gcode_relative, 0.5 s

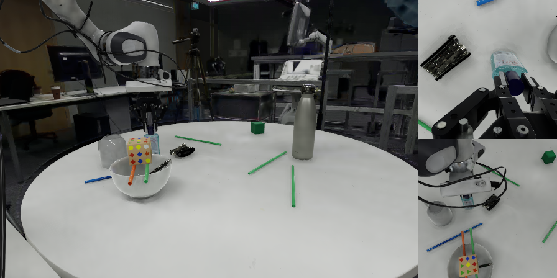R 609 156 105, 0 0 -100, -75 66 0, 23. Camera 54 -564 326, 74 61 -28, 63 -78 -2

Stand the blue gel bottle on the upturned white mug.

G91 G1 X0.1 Y0.0 Z1.2 A0.0 B0.0 C0.0 S0.0
